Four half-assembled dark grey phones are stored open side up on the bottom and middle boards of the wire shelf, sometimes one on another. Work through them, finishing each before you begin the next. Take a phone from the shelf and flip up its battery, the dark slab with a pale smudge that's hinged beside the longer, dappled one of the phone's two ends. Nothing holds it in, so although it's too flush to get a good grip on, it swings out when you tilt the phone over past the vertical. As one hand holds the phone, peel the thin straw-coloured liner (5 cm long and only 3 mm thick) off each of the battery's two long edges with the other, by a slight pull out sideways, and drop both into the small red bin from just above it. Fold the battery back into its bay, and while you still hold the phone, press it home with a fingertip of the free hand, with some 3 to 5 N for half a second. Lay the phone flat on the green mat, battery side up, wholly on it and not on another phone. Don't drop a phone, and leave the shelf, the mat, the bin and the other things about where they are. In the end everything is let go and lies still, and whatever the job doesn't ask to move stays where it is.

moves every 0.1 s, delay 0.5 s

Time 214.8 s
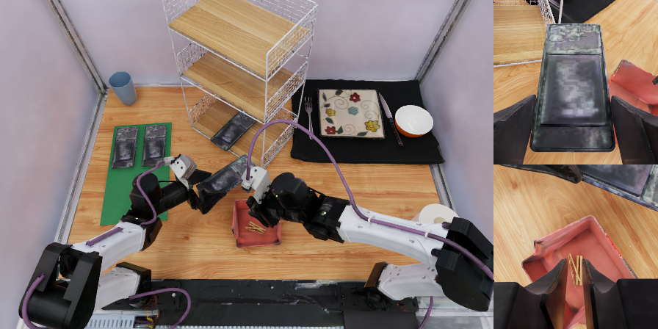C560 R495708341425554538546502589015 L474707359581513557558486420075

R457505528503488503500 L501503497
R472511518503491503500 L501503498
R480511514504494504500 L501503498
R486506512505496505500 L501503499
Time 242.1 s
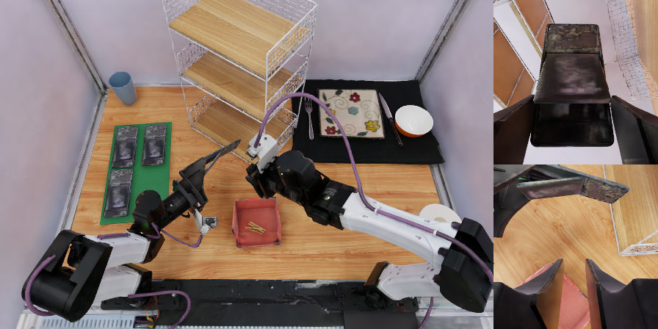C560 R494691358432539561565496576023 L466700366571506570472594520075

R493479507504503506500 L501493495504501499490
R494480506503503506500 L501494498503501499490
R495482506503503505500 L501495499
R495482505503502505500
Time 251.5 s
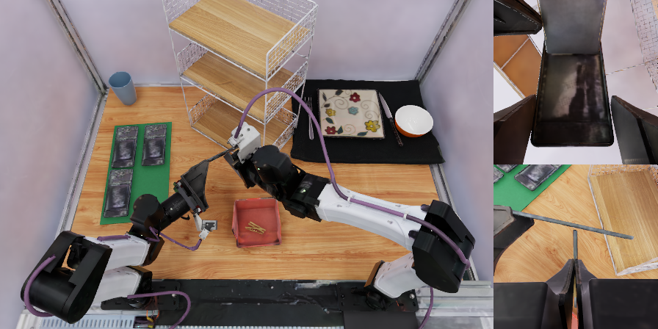C560 R486689365438536570573494568002 L468695363575499566472590534075

R498489501502501503499 L500507498
R498495502 L502506497498502501490
R499497504 L503506496498502501490
R499497504 L504505496498502501490
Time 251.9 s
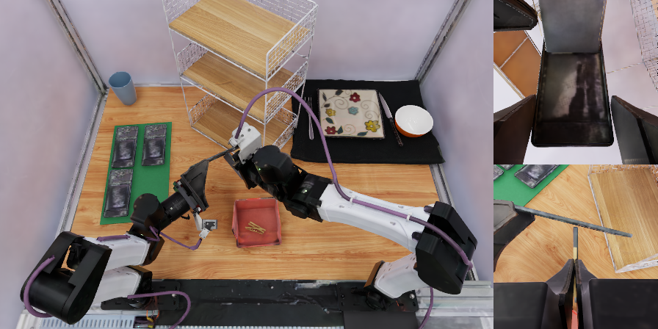C560 R487688364438536570573494568002 L468695363574500567471590533075

R498497504 L503503496
R498497503 L503501496
R498498503 L501499497
R498499502 L501499497
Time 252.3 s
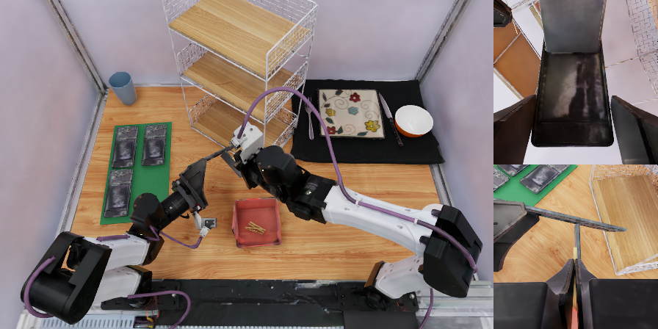C560 R487685362437534570572494569002 L466696364572501569469590531075

R499502501 L501500498
R499503501 L501502498
R500504501 L501502498
R500503500 L501502498
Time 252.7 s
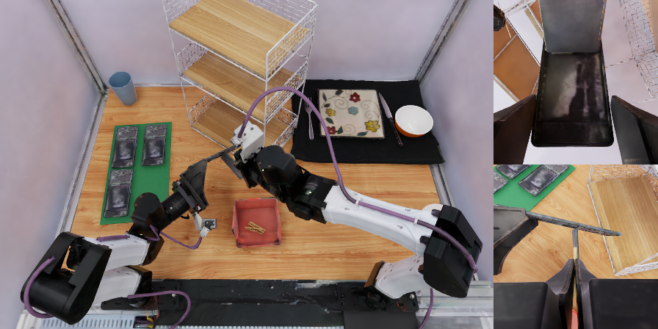C560 R487684363437533571573494568002 L466697364572503569469591529075

L501502498
L501502499
L500502499
hold
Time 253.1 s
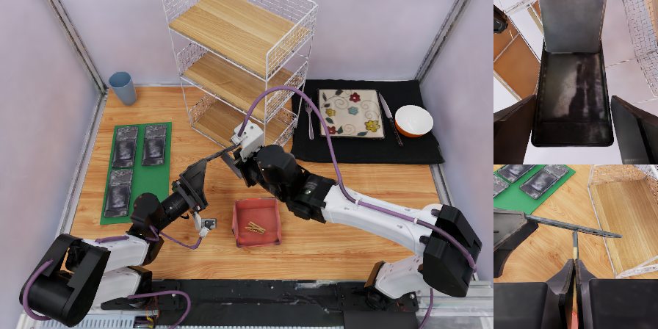C560 R487683363437532571573495568002 L466696364572502569469590530075

hold
hold
hold
R505503494499498499499
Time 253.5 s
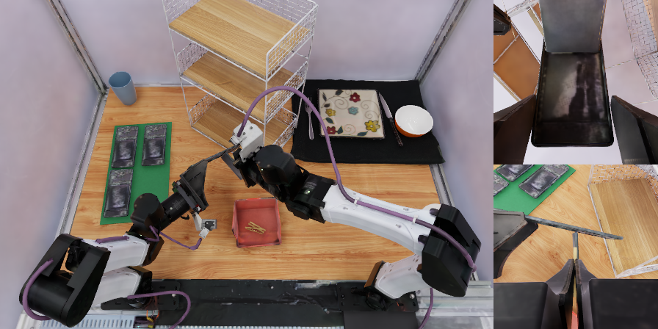C560 R487684363437532571573494568002 L467697364573502569469590530075

R510506489497497498499
R519513477494494495499
R528520466491491492499
R531538456487488488499
R530553452484485485499
R520571455483484483499
R513583459482484482499
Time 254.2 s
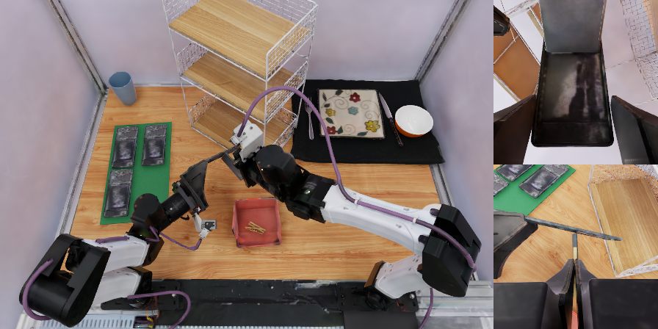C560 R487684363437533570573495568002 L467697363573503568469590529075

R506579465484485484499
R501572469486485486499
R499559473489487489499
R499548476491488491499
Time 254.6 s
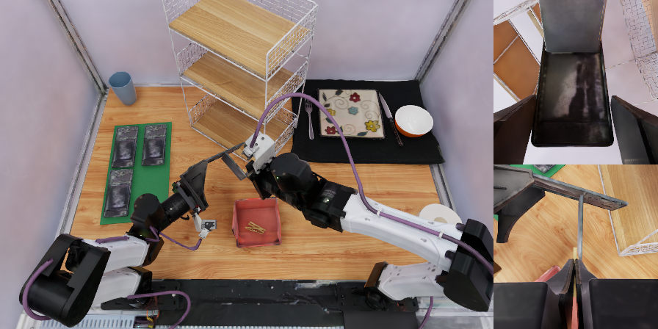C560 R495689354434542562567496574002 L467697363573503568469590529075

R499532481495490495499 L500494500502500497490
R499523485497491496499 L499488500503501495490
R500517488498493497499 L499478499504501490490
R500514489498494497499 L498470497504501485490
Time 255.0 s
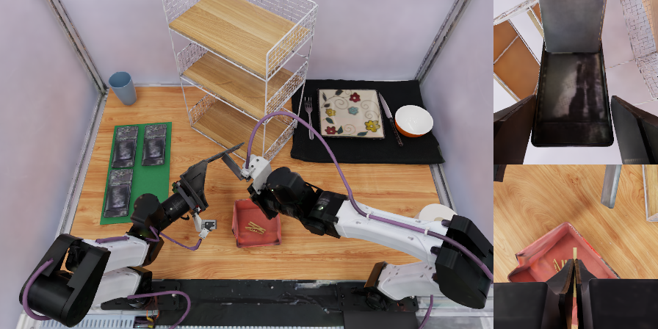C560 R497709346436559548559499581002 L467697363573503568469590529075

R501513490498494497499 L497471498500502481490
R502513490498494497499 L496476499495502480490
R502512490499495498499 L497486500488503478490
R502512491499495497499 L498496501482503478490
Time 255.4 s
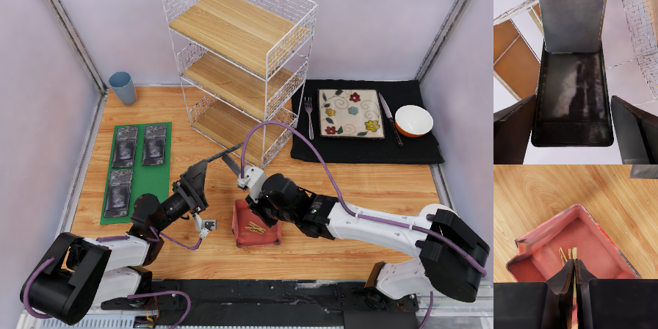C560 R497716343436564542555500583002 L467696363573501568470590531075

R503511492499496497499 L498501502476504474490
R502507494499497498499 L499505502471505471490
R502504497 L500510502465506468490
R501503498 L502516501460506466490
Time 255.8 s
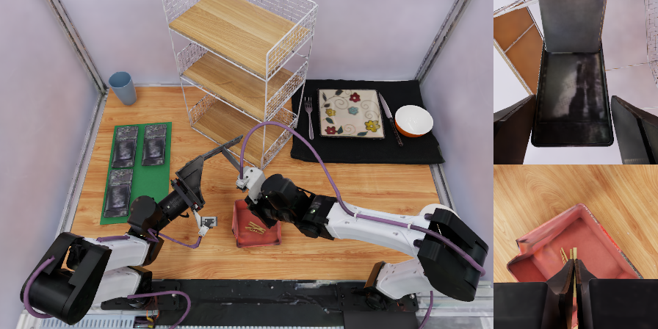C560 R497717342436565541554500584002 L467690363574491567484594531075

L502516500464505471490
L503515500469504476490
L501511500479502484490
L500508500486501490490
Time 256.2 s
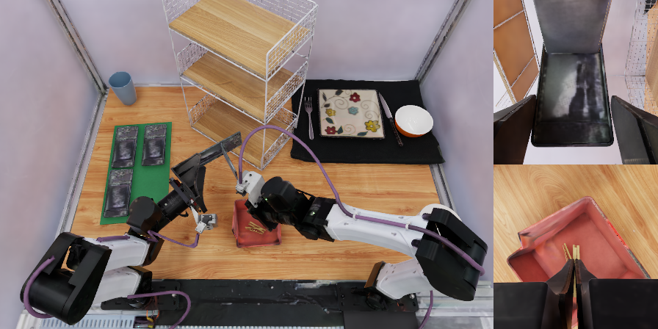C560 R497719341436566539551500586002 L467691363574489566506599511075

L499506501492500494490
L499505501494500497490
L500504501496500498490
L500503501497500498490
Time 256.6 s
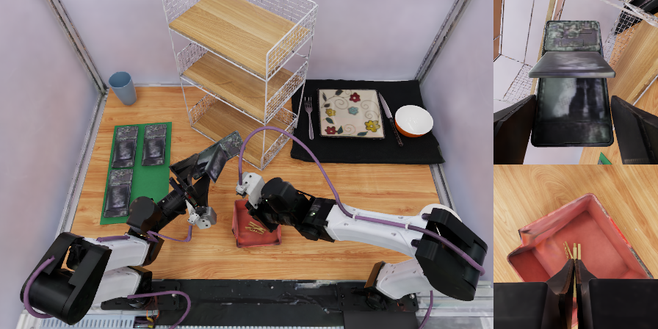C560 R497720340436566538551500586002 L467695363574489566531593481075

L500502501
L499502501
hold
hold
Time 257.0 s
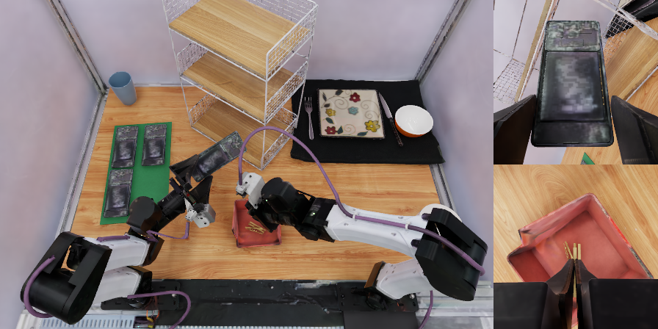C560 R497720340436566538551500586002 L468696363574489566536590475075

hold
hold
hold
hold
